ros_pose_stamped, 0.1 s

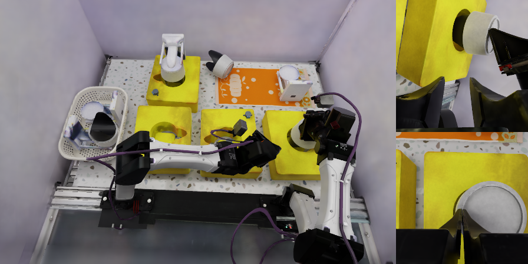R 254 -337 181, 82 4 -58, 4 -100 -1, 3. L 154 -221 181, 64 -56 -53, 28 -47 84, 36. Camera -165 18 893, 47 3 -88, 4 -100 -1
right_pose: {position: {x: 0.2539, y: -0.3370, z: 0.1810}, orientation: {x: -0.887, y: -0.013, z: -0.460, w: 0.014}}
right_gripper: {position: 0.0029}
left_pose: {position: {x: 0.1545, y: -0.2213, z: 0.1808}, orientation: {x: 0.824, y: 0.289, z: 0.237, w: 0.425}}
left_gripper: {position: 0.0356}

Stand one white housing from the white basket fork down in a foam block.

right_pose: {position: {x: 0.2529, y: -0.3350, z: 0.1799}, orientation: {x: -0.889, y: -0.014, z: -0.458, w: 0.022}}
right_gripper: {position: 0.0000}
left_pose: {position: {x: 0.1545, y: -0.2213, z: 0.1808}, orientation: {x: 0.824, y: 0.289, z: 0.237, w: 0.426}}
left_gripper: {position: 0.0364}
